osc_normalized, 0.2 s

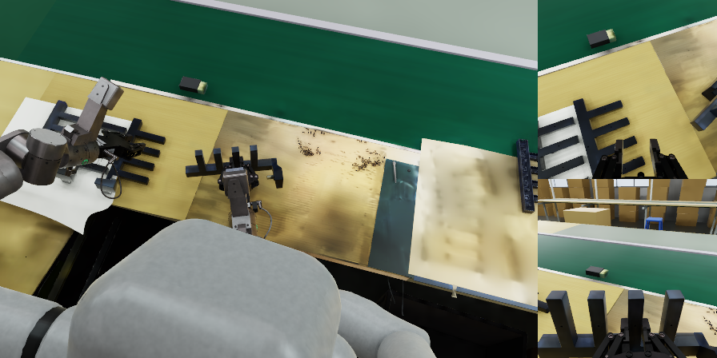R 475 153 109, 92 36 -16, 36 -93 -1, 14. L 443 382 147, 63 -22 -75, -33 -94 0, 32. Camera -1 -49 1025, 44 12 -89, 25 -97 0

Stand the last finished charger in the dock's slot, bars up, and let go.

[-0.026, -0.004, -0.083, -0.002, 0.002, 0.001, 1.00, 0.000, 0.000, 0.000, 0.000, 0.000, 0.000, 0.08]
